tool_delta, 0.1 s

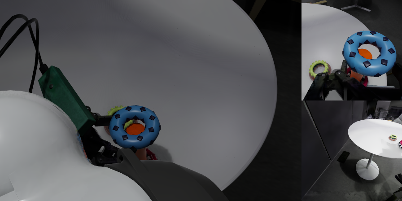R -53 739 445, 71 57 41, 53 -5 -84, 83. Camera 950, 0 81 58, 100 0 0

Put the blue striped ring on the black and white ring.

R498492503504500504490
